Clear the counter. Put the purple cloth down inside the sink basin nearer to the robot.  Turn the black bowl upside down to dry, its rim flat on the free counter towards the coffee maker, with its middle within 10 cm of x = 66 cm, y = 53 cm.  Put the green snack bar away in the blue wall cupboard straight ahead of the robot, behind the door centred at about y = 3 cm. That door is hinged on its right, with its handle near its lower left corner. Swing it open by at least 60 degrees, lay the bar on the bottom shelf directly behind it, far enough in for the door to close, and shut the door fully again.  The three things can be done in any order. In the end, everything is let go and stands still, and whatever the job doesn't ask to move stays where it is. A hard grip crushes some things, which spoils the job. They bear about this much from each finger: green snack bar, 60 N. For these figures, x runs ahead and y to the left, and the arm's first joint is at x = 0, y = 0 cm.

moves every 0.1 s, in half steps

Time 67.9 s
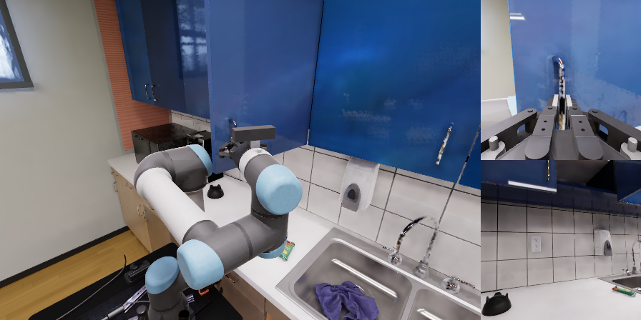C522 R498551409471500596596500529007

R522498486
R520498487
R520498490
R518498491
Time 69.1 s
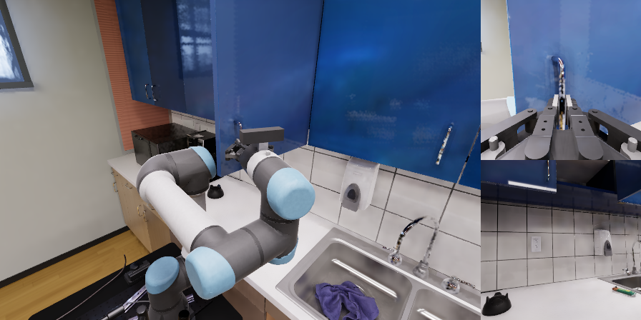C522 R501551405471500596596499529007

R512498496
R512498496
R512498496
R512498496
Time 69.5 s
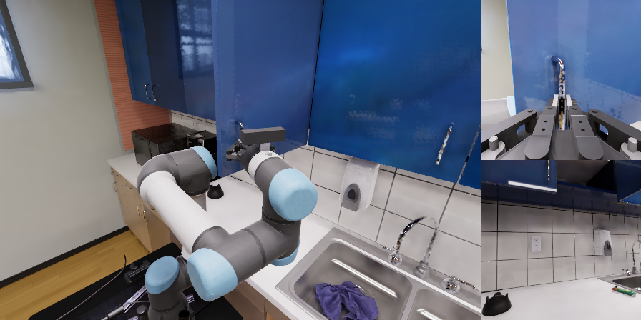C522 R502551405471500596596499529007

R512498496
R510498497
R509498498
R507498500
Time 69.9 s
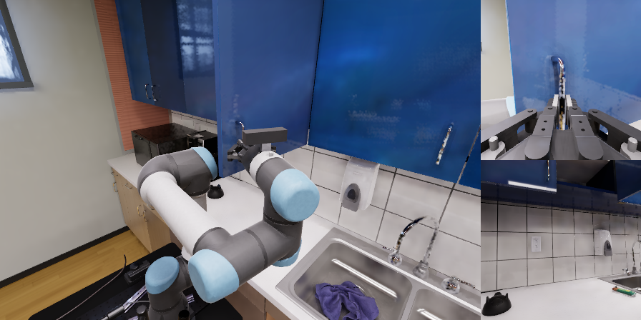C522 R503551404471500596596499529007

R507498500
R506498501
R507498502
R507498502
R507498502
R506498501
R506498501
R506498501
R507498502
R507498502
R505498504
R506498501501500502540
R506498501501500502540
R508498494501500502540
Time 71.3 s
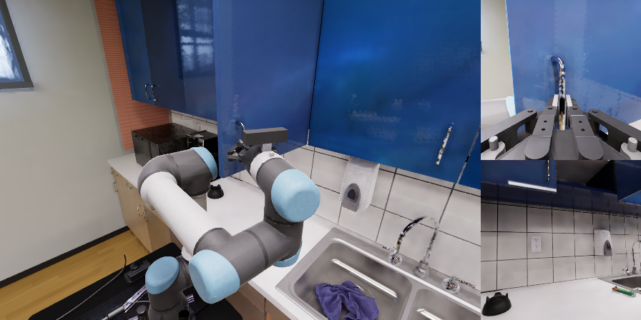C522 R503551404471500596596499529011

R510498487501500502540
R511498482500500500540
R510498480500500500539
R509500478500500500524
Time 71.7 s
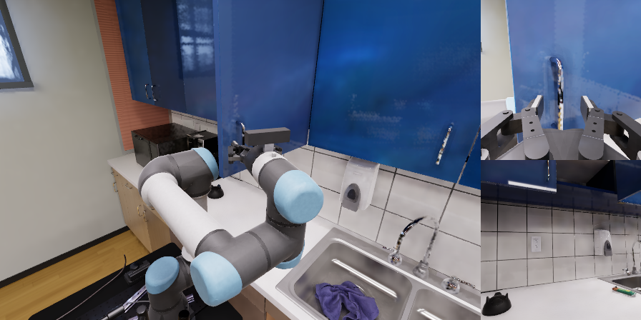C522 R504551402471500596596500529050

R507500480500500500522
R507500480500500500517
R506500481500500500506
R507500482
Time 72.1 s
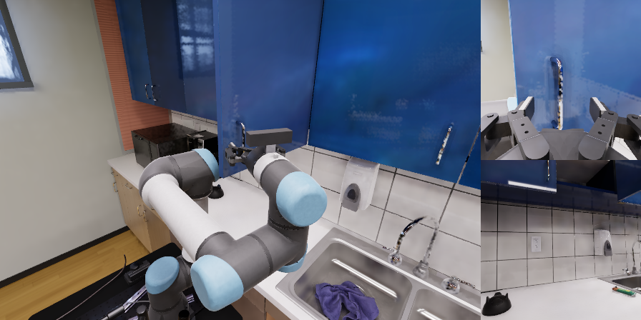C522 R504551400471500596596499529069

R505500484
R506502485
R505502486
R505502486
